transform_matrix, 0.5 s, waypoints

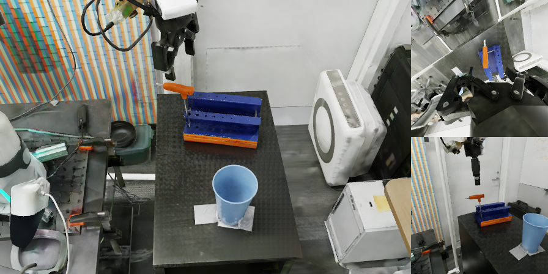R 419 115 229, 9 -5 -99, 48 88 0, 88. Camera 437 -536 804, 4 62 -78, 100 -5 1
matrix: -0.872 0.481 0.091 0.419 0.478 0.877 -0.047 0.115 -0.103 0.003 -0.995 0.229; gripper: 0.088

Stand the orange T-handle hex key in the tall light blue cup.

matrix: -0.912 0.393 0.116 0.420 0.395 0.919 -0.006 0.112 -0.109 0.040 -0.993 0.173; gripper: 0.038
